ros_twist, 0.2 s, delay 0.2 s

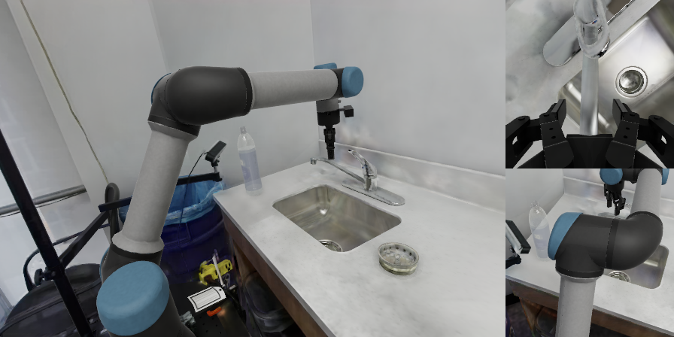R 703 199 161, 0 0 -100, -70 -71 0, 55. Camera 71 -441 452, 41 85 -33, 86 -48 -16

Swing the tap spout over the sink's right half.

twist: {linear: {x: -0.006, y: -0.006, z: -0.055}, angular: {x: -0.01, y: -0.01, z: 0.09}}
gripper: {position: 0.055}
